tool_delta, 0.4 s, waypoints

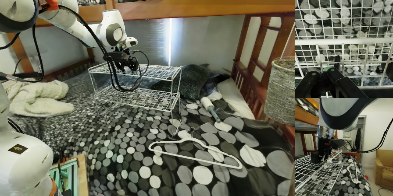R -126 296 833, 11 97 24, -92 1 39, 64. Camera 626, -3 49 87, 100 5 0

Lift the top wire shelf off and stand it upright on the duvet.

R500500500500500500453
